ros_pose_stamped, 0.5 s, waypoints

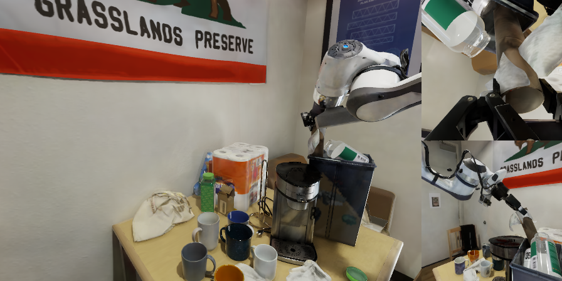R 643 -216 479, 40 -63 -67, 72 67 -20, 45. Camera 299 584 600, 76 -61 -22, -63 -78 0
pose: {position: {x: 0.6425, y: -0.2159, z: 0.4792}, orientation: {x: 0.328, y: 0.852, z: -0.243, w: 0.329}}
gripper: {position: 0.0451}

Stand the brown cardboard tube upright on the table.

pose: {position: {x: 0.6403, y: -0.2091, z: 0.5031}, orientation: {x: 0.330, y: 0.850, z: -0.241, w: 0.334}}
gripper: {position: 0.0053}
